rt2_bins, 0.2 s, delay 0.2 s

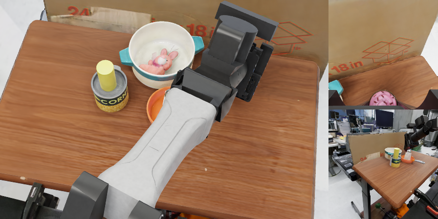R 631 -144 57, 78 -17 -61, -22 -98 0, 47. Camera 158 -144 798, 44 12 -89, 27 -96 0

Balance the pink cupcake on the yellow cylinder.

0 110 157 155 128 129 139 116
